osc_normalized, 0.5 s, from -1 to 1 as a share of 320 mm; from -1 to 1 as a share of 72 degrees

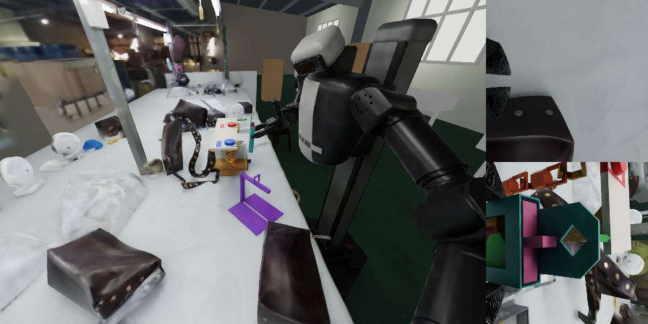R 256 -325 240, 89 -14 -44, -17 -98 -3, 79. L 360 573 89, 26 -59 -77, -42 -78 46, 12. Camera 482 658 662, -15 -84 -52, -98 18 -1

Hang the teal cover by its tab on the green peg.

[0.004, 0.001, 0.003, -0.008, -0.002, 0.007, 0.16, 0.000, 0.000, 0.000, 0.000, 0.000, 0.000, 0.77]
